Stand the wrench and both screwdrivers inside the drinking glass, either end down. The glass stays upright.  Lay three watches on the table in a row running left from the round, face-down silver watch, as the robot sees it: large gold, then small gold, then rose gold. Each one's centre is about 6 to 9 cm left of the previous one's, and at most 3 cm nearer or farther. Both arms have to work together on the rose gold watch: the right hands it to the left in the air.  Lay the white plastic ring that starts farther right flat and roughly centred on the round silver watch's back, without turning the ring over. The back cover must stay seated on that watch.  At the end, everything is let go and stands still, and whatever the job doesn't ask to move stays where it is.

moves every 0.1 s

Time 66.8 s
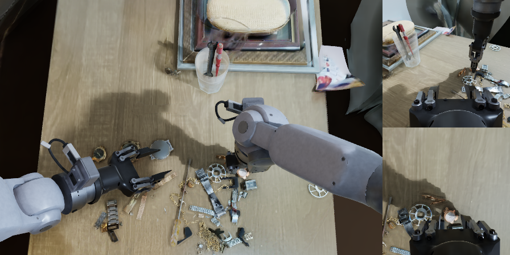C572 R530789312500600499600500507041e582655266 L488764313572557540549500413051e391644259

R500501501501500500460
R499501499500500500460
R499500499500500501470e499493507
R499500499500500500473e499493507
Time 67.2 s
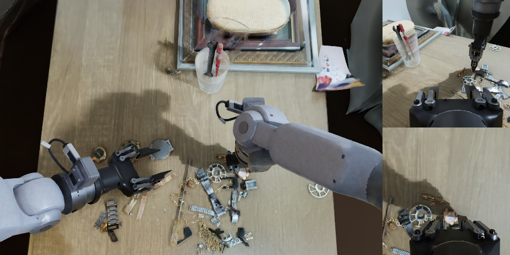C572 R530789312500600500600500507028e582654267 L488764313572557540549500413051e391644259

R501500500500500499473
R498500499500500500473
hold
hold
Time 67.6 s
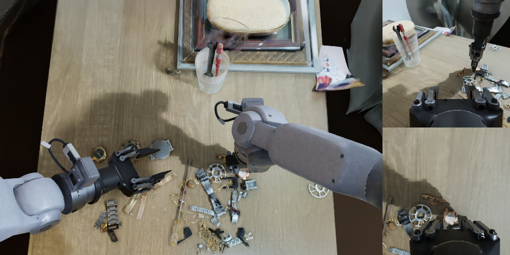C572 R530789312501600500600499507028e582654267 L488764313572557540549500413051e391644259

hold
hold
hold
hold
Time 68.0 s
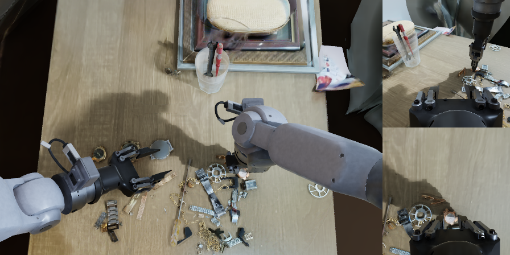C572 R530789312501600500600499507028e583653268 L488764313572557540549500413051e391644259

R495479501
R490458502
R479462507500497503490
R471478508500494505490
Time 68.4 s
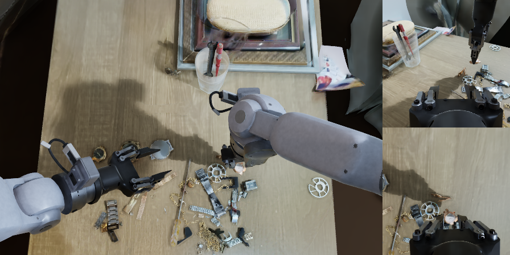C572 R526778312499600499600501509028e585648269 L488764313572557540549500413051e391644259

R471489504500494504490e489491515
R472492506500494503490e486489518
R473493506500493502490
R474494505499494502490
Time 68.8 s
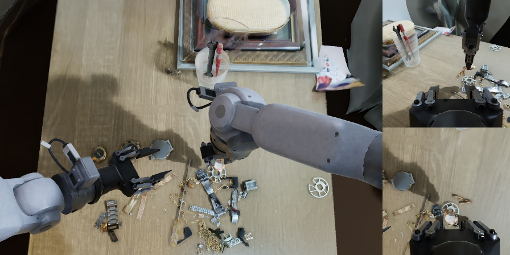C572 R515775313495600498598505517028e581646274 L488764313572557540549500413051e391644259

R474493505499494503490
R474493507500494503490e484490516
R477494507500494503490e483487517
R479494507500494502490
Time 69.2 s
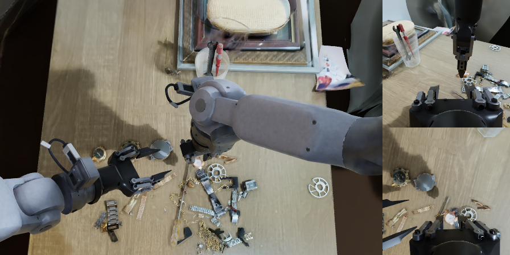C572 R503772314490599496596511526028e574643279 L488764313572557540549500413051e391644259

R490497505500497501490
R490497503500496502490
R490497503500495502490e488486513
R491497504500496501490e486483515
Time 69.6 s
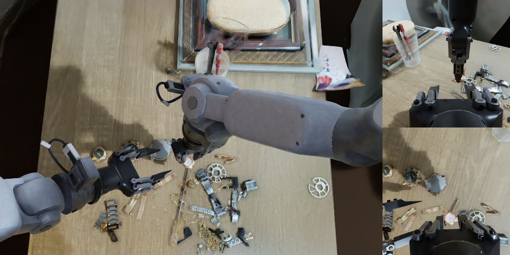C572 R498771314487599494594514532028e570641282 L488764313572557540549500413051e391644259

R495498505500496500490
R496499504500495502490
R496499503500496502490
R496498503500497501490e490486510
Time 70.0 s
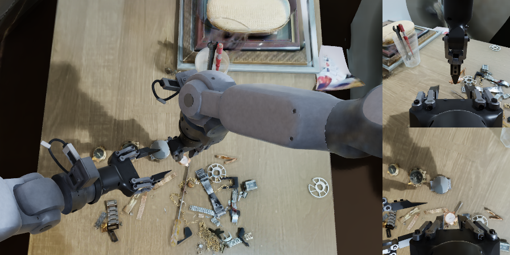C572 R496770315485599492592517537028e567638285 L488764313572557540549500413051e391644259

R494498503500495502490e487483512
R496498504500493502490
R499499504500494502490
R496499503500494502490
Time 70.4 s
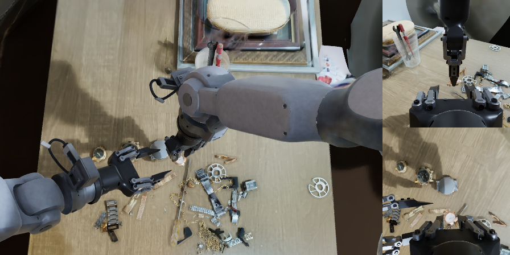C572 R493770315482598490587521544028e563634287 L488764313572557540549500413051e391644259

R494498503500494502490e487488508
R497499503500497501490e489489507
R503499504
R502500502
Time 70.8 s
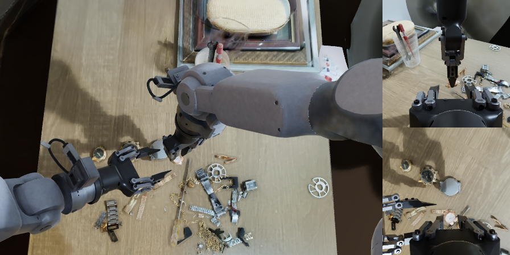C572 R492769315481598489585522548028e560632289 L488764313572557540549500413051e391644259

hold
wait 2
L505504502
L510507503500502500500
L509506501
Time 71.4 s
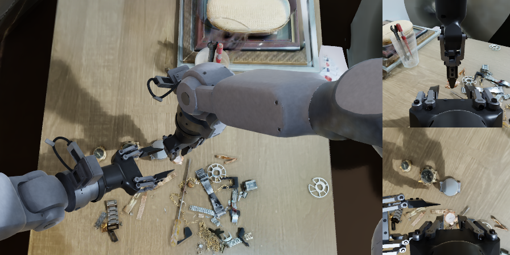C572 R492769315481598489585522547028e560631289 L489765313572557539547500412051e393645260

L506505502
L507506502
L508503501
L506503501
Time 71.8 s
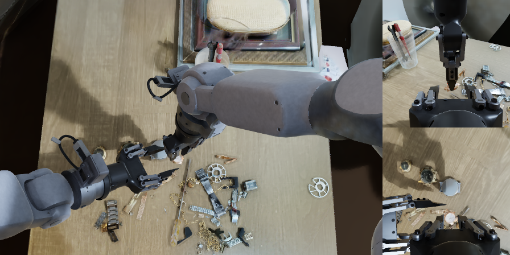C572 R492769315481598489585522547028e560631289 L491766315572557539547500412051e396647261

L504504501
L506505501
L507505501
L506504501
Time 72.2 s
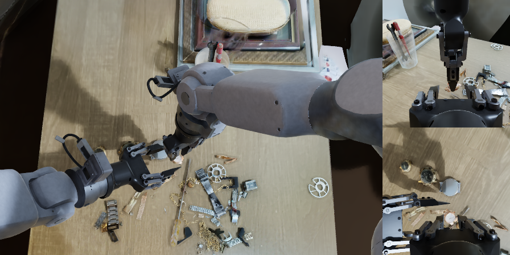C572 R492769315481598489585522547028e560631289 L493768316572558539547500412051e397648261

L506504501
L505503500
L504502500
L502501499499500500460
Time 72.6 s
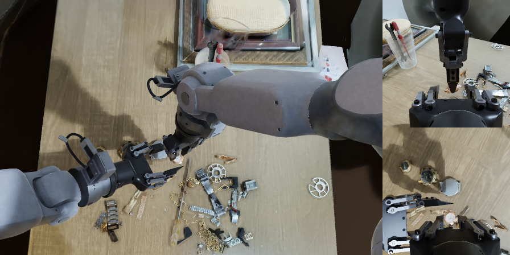C572 R492769315481598489585522547028e560631289 L494769316572558539547500412046e399649261

L502501499499500500460
L502500499500500500461
L502500500500500500468
L501500500500500500468
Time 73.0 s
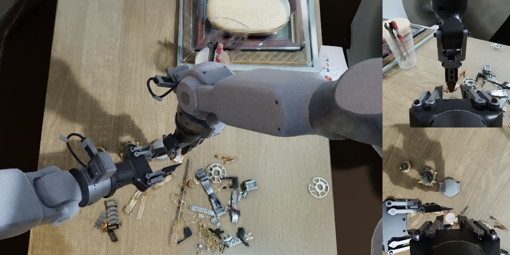C572 R492769316481598489585522547028e560631289 L494769316572558538547499412034e399649261

L501500500500500499468
hold
hold
R500500499500500501514
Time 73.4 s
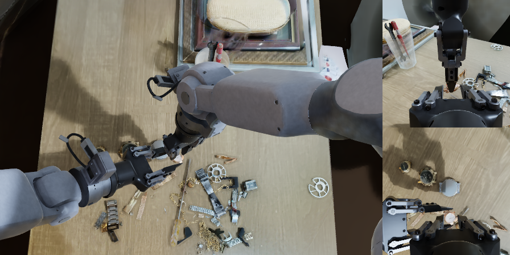C572 R492769316481598490585522547028e560631289 L494769316572557538547499412034e399649261

R500500499500500501511
R499500499500500500509
R500500500e491491505
R506486501500499500527e500478507
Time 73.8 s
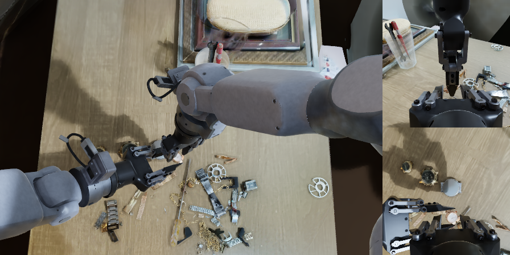C572 R492768315480597489585522547041e560629290 L494769316572557538547499412034e399649261

R515472503501498500527
R515472504501500500519
R519489497501499500505 L492495496
R524501492501496500500e508484501 L484489493
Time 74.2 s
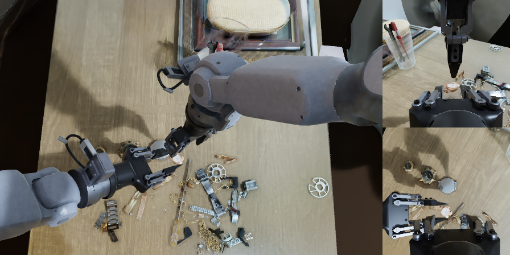C572 R498760316480597490584522550064e566621291 L493768315573557538547499412034e397648261

R531507491502496499500e507485501 L476490496
R531506494503496499500 L476493499500498500490
R530507492502496500500 L476499501501496500490
R531507492502496500500 L475503503501496500490
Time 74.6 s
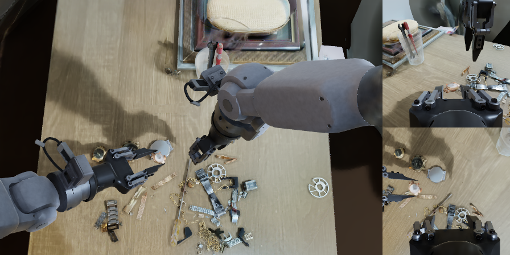C572 R510763314480598493580520556064e571617290 L484765315572556541550500414034e391645258

R530507493502496499500e507490499 L475506503500496500490
R529507492502496499500e505489500 L473506505500495500490e488505485
R530506493503496500500 L473506505501495500490e487506484
R531507492502496500500 L473506505501495500490
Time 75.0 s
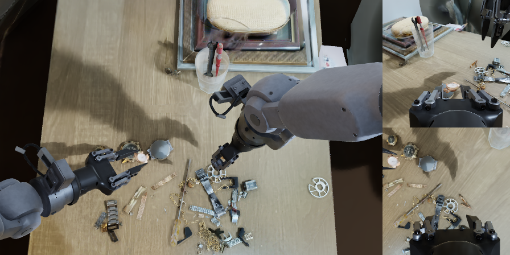C572 R521766312480598496576518562064e575615289 L474767316569556546555500417034e387647253

R532507492502496499500 L474505506501495499490
R529506493502496500500 L473505506501495499490
R530506492502497500500 L472506505500495500490
R531507492502497500500 L473506506500495500490
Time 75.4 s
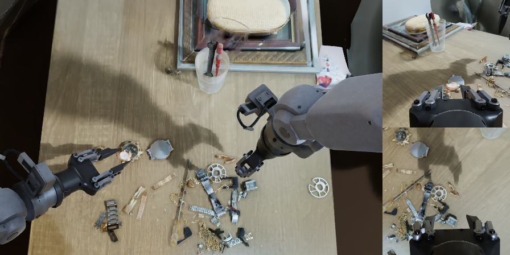C572 R532768310480598498572516568064e580614287 L464769317567554551561500421034e385648250

R529507491502496500500 L474505507501495500490e491507483
R530507492502496500500 L473506505501495500490e491508481
R529507491502496500500 L471506505500494500490
R531507491502497499500 L473505506501495500490
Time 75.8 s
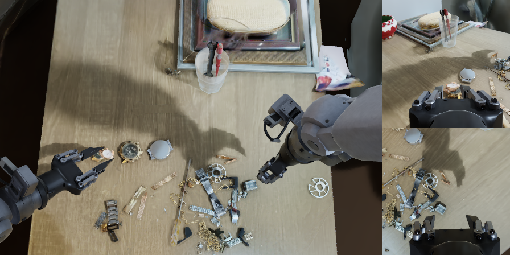C572 R543770308480598501567513573064e586614284 L455771319564553556566500425034e382650244

R530507490502497500500 L474505507501496500490
R530507490502496500500e516503489 L472506505500495500490
R531508490502496499500e515504489 L471506506501495500490e495508483
R529507493502497500500 L473506505501495500490e496510481
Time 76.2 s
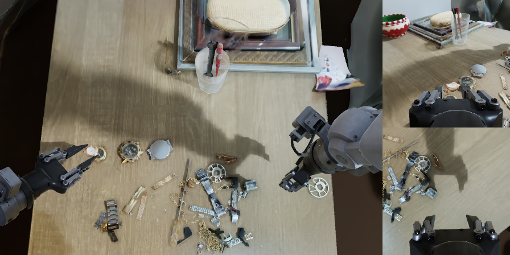C572 R554773306480598503562510577064e591615281 L445773321561552560570500429034e382652240

R528507493502496501500 L473508506501494500490
R532508492502497500500 L475509506501495500490
R531508491502497499500 L480511504500495500490
R527508492502496499500 L486511503500496499490
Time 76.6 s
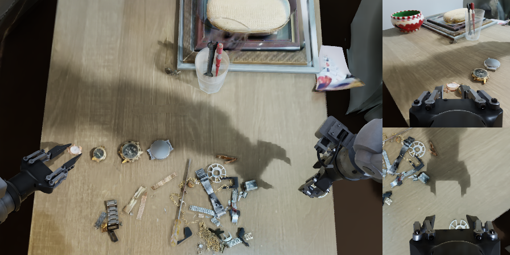C572 R564775305479598506558508581064e595616278 L437776322557551565575501434034e382655237

R517505494 L493506501e504511489
R514506495501498500500e506505494 L493506501501497500490e503510488
R513507497502497501500e506507493 L491506503501495500490
R512506496 L493506501500497500490
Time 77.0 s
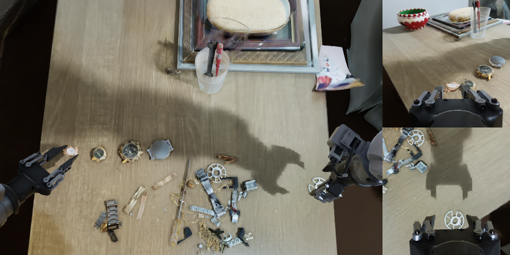C572 R570778303479597507554506584064e597618276 L434779323554550568578500437034e384660233

R508505498501498500500 L496504502500497499490
R507506499502496500500 L495505502501496500490
R506505497 L498505500e503508490
R507504497501498500500 L499504500500497500490e503509488
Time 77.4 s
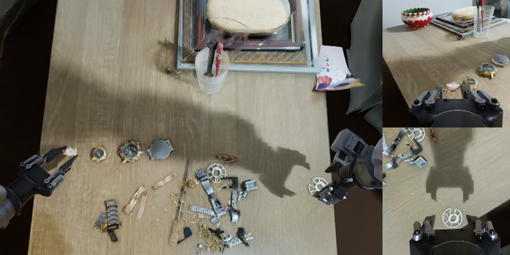C572 R572780303478597508551504586064e597619275 L433781323552549570580501440034e386662232

R506505499502496500500 L495504503501495499490
R508506498502496499500 L496505501501495499490
R507506497502496500500 L497505500500495499490
R506506498502496500500 L496504501500495499490
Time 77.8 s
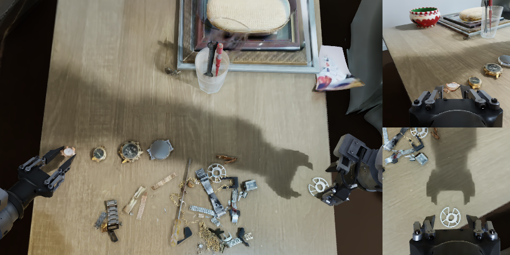C572 R573782303477597511546501589064e597621275 L431782323548548574584500446034e388665229

R507506497502496499500 L497504502501495499490
R504504498 L498503500e504507492
R503502498 L499502499e501504493
R502500499 L498500501
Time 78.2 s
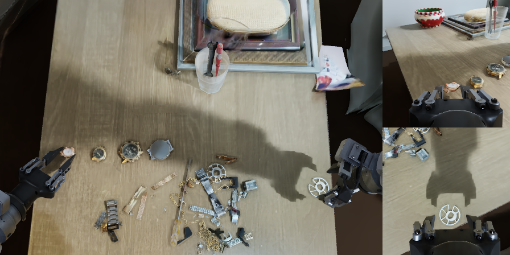C572 R574783303477597511543500590064e596622275 L431783324545547576586500449034e389667227

R502500499
R502500499
hold
hold
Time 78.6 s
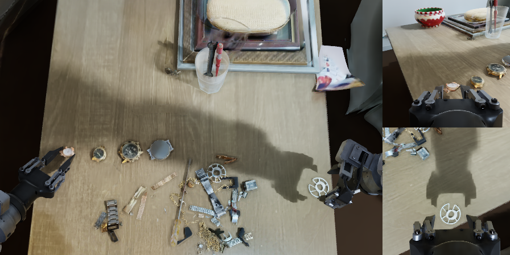C572 R574783302477597511543500590064e596622275 L431783324545547576586500449034e389667227

hold
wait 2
R500504500 L499503500
R500508500 L499506500
R499507498 L500504500
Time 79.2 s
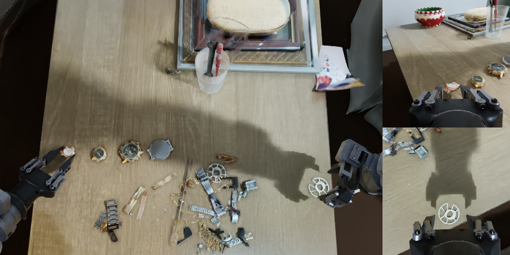C572 R575785303477597511543499590064e595624276 L431784324545547576586500449034e390668227

R498506499 L499505499
R497506501 L499505499
R497507500 L500506499e507508493
R497506500 L500506498e508508493
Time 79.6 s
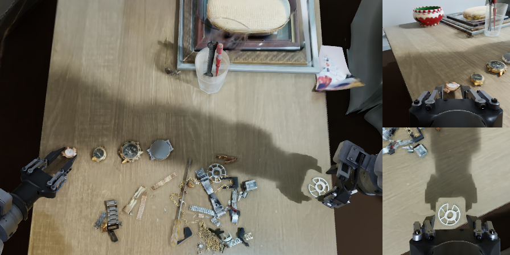C572 R575787303477597511543499590064e594626276 L431786324546547576586500448034e393669227

R497506500 L497507499
R497507500 L498507499
R498505499 L499504499500500500514
R498503499 L499502499500500500513
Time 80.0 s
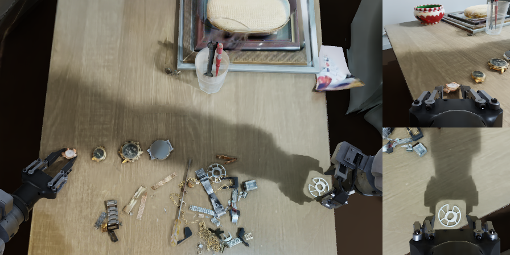C572 R574789303477597511543499590064e593628276 L431788324545547576586500449039e395671226

R498501500500500501477 L499501499500500500511
R498501499500500501477
R499501499500500500483 Le501503493
R499501499500500500495 Le501503493
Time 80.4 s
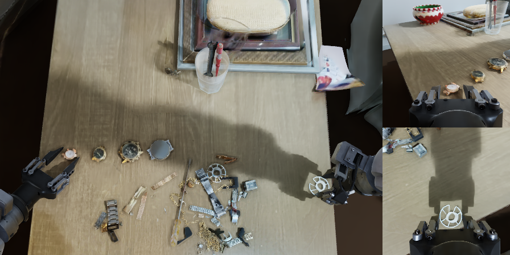C572 R574789303477597511543500590045e593628276 L431788324546547576586500448045e395672226

L498501500
hold
R499500499500500500506
hold
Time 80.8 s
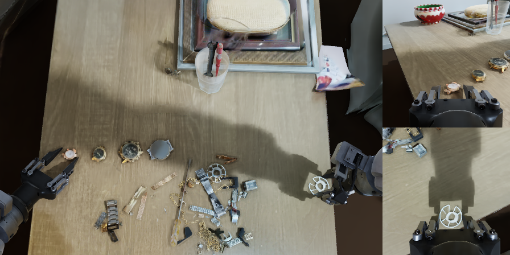C572 R574789303477597512543499590045e594627276 L430788324545547576586500449045e395672225

hold
R496486500 L499493497
R493471501 L499486496
R493465504 L497482496
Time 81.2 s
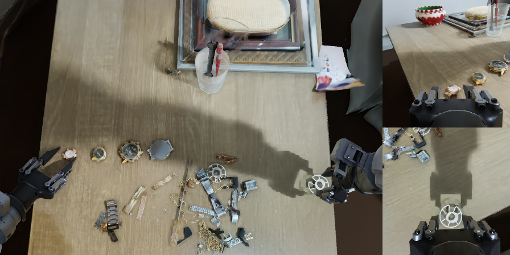C572 R572782303477597512543499590045e595622276 L430784323545547576586500449045e391669223

R485477505 L501480492
R477489506 L502478488
R471496508e496500503 L503482486e480489481
R470497511e496503503 L504487488e486493482
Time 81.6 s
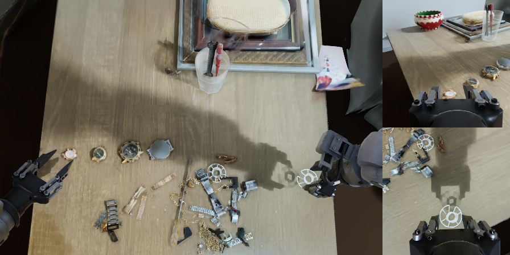C572 R563778305477597511543499590045e595618278 L430778319545547575586500448045e382664218

R470498509 L502490490
R470499508 L500490491
R470499508 L500491490
R471499509 L502491490499500501500
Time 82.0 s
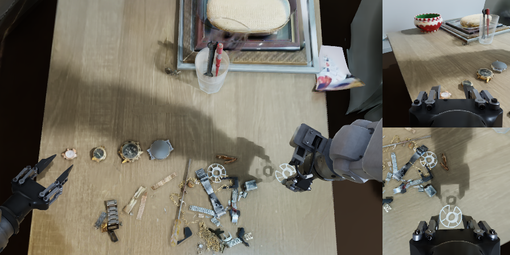C572 R553778308477597511543499590045e591619280 L431774316545547576586500449045e379662214

R471499508 L501492489
R471498509e492506504 L502490489e492495487
R471498508e493507503 L502492488e493496487
R471499509 L500491491
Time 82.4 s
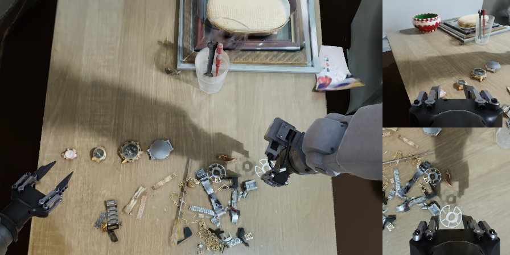C572 R542777311477597511543499590045e587621282 L432771311545548575586500449045e376659210

R470499509 L500491492
R472499510 L500492491
R473499510 L501493491
R473499510 L501493492
